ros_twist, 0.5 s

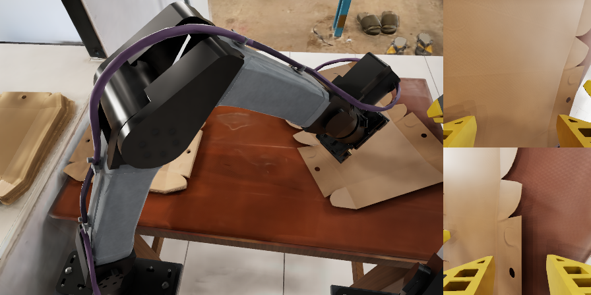R 397 -352 35, 6 72 -69, 33 -67 -67, 37. L 319 -185 42, 42 -47 -78, 47 -62 63, 59. Camera -84 -4 542, 57 15 -81, 15 -99 -8

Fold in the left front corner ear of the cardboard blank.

right_twist: {linear: {x: -0.005, y: 0.008, z: -0.016}, angular: {x: -0.01, y: 0.00, z: 0.00}}
right_gripper: {position: 0.036}
left_twist: {linear: {x: 0.000, y: 0.000, z: -0.023}, angular: {x: 0.00, y: 0.00, z: 0.00}}
left_gripper: {position: 0.060}
